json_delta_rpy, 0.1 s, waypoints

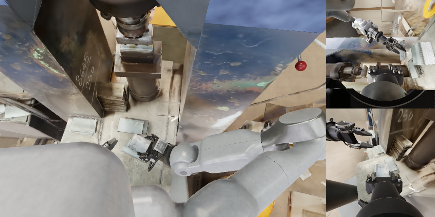R 264 -65 133, 32 50 -80, 85 -53 1, 65. L 268 30 245, 61 -79 1, 0 -1 -100, 44. Camera 73 -137 1192, 31 -3 -95, -9 -100 0

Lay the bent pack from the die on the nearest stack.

{"right": {"position": {"x": -9.4, "y": -0.9, "z": -9.0}, "rotation": {"roll": -0.2, "pitch": 0.3, "yaw": 0.2}, "grip": 0.27}, "left": {"position": {"x": 0.6, "y": -0.6, "z": 0.1}, "rotation": {"roll": 0.0, "pitch": -0.6, "yaw": 0.3}}}
